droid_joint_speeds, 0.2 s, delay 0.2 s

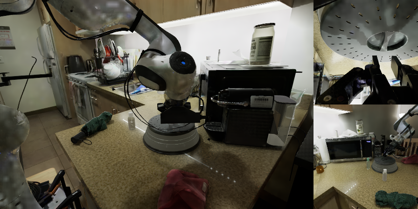R joints 35 10 -54 -130 73 128 -117, 586 -59 122, 46 53 -71, -75 66 0, 27. Camera 98 -512 400, 62 71 -33, 74 -67 -4

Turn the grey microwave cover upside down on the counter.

[-0.01, 0.06, 0.01, 0.00, 0.07, -0.02, -0.06, 0.70]
